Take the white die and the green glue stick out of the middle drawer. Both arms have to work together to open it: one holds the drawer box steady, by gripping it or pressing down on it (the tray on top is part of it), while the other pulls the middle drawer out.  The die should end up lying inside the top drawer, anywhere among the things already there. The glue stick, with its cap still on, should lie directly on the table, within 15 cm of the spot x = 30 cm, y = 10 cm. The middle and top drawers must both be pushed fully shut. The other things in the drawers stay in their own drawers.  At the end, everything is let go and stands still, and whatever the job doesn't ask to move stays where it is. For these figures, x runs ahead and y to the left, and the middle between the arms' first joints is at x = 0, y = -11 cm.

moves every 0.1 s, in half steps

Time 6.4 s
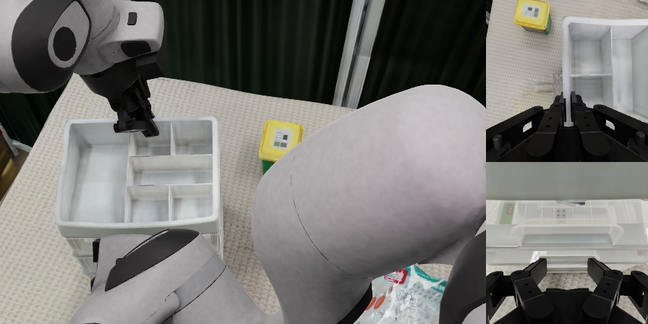C555 R461702333499580560600500503055e544570278 L463663372525597501504500400005e411558267

R501498444492500500530
R504498413487500499530
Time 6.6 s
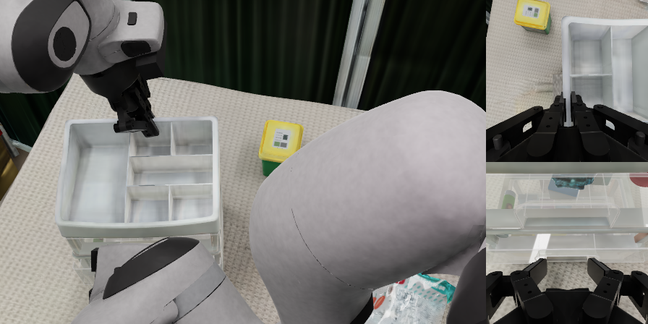C555 R461702326499582557600499503055e543568275 L463663372525597501504500400005e411558267

R502498407488500501530
R503498409485500499530
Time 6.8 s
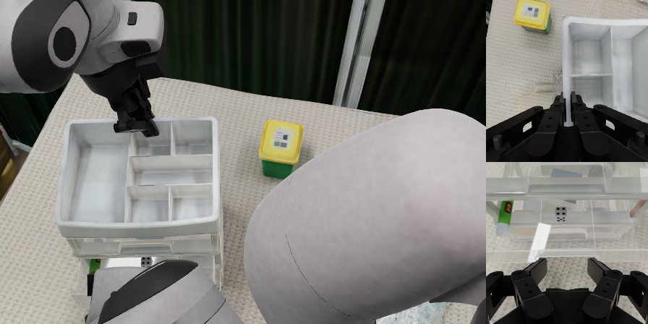C555 R462701317499585553600500503055e543566271 L463663372525597501504500400005e411558267

R503498409485500499530
R502498415487500499530e492476449
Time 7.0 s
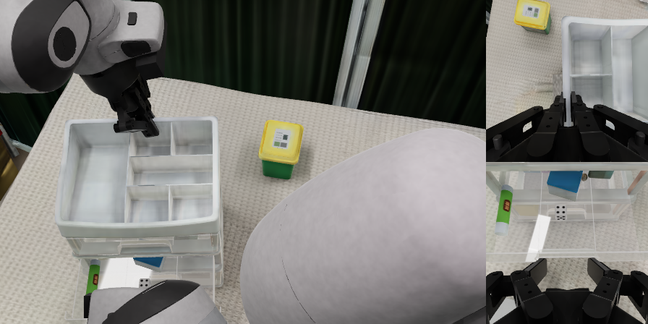C555 R462701308499587549600499503055e542564267 L463663372525597501503500400005e411558267

R503496425490500500530e489478447
R500498459494498501530
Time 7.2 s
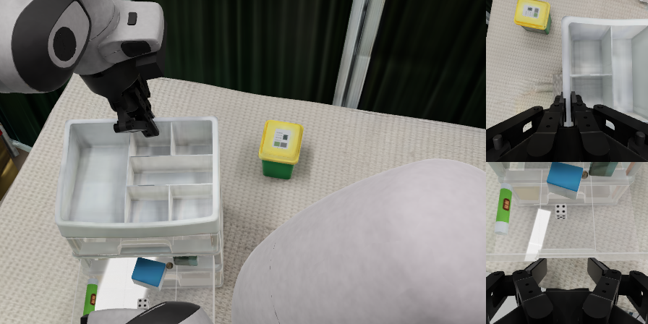C555 R462701301499589546600500503054e541562262 L463663372525597501503500400005e411558267

R499498488498500500530
R499500504498500500531
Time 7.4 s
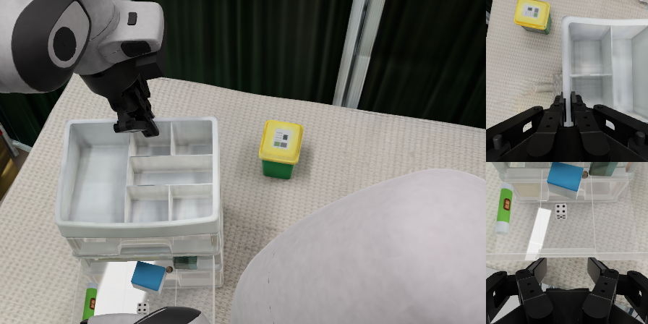C555 R462701300499589546600500503054e541561261 L463663372525597501503500400005e411558267

R499500502498500500531
R500500500500500500531
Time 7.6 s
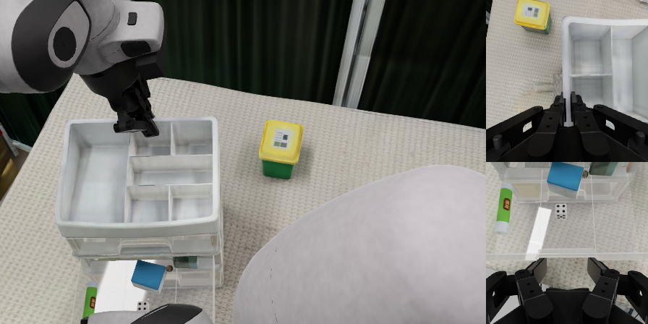C555 R462701300499589545600500503054e542561261 L463663372525597501503500400005e411558267

R500500498500500500531
R500500498500500500531
R500500498500500500531
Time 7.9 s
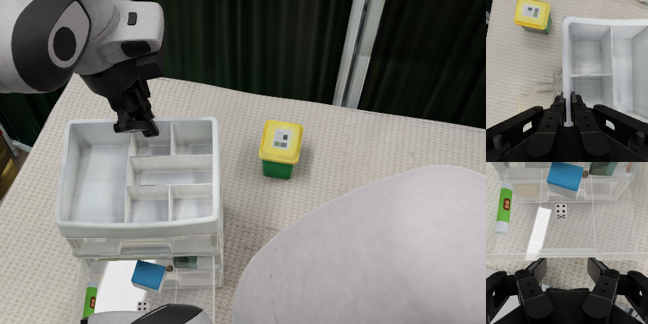C555 R462701300499589546600500503054e542561261 L463663372525597501503500400005e411558267

R500502498500500500496
hold
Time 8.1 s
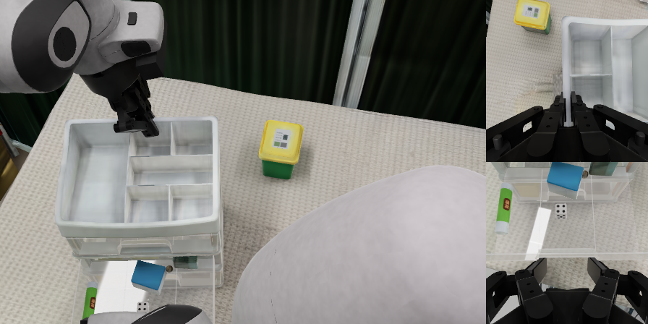C555 R462701300499589546600500503054e542561261 L463663372525597501503500400005e411558267

R499498486492500500500
R497494472484500500490
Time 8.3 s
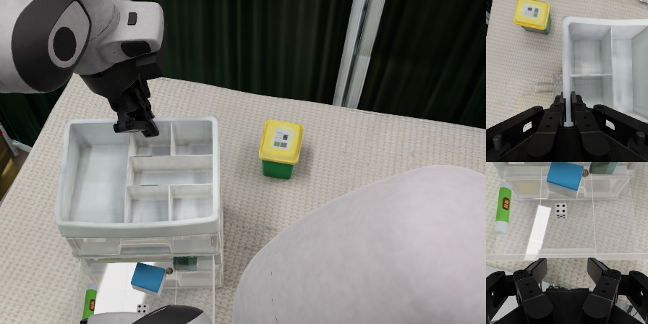C555 R462701299499590543600500503054e542561260 L463663372525597501503500400005e411558267

R498456476484500500490
R503446477491500498514
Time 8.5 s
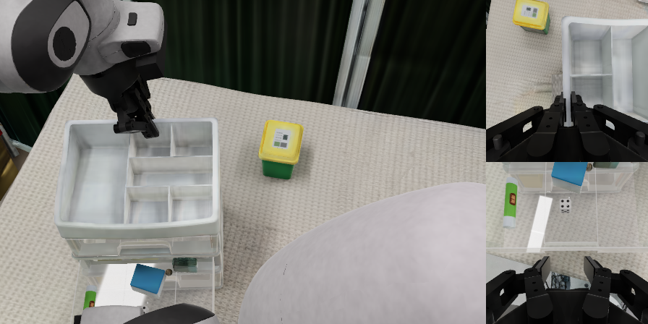C555 R461696297498593537600501503044e542559252 L463663372525597501503500400005e411558267

R510444498500500498509
R506452501500500500508
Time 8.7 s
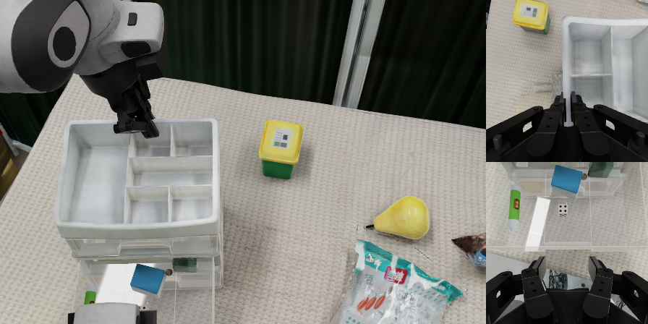C555 R462691296500593538600499503053e538556234 L463663372525597501503500400005e411558267

R502436516
R501450553506500501483
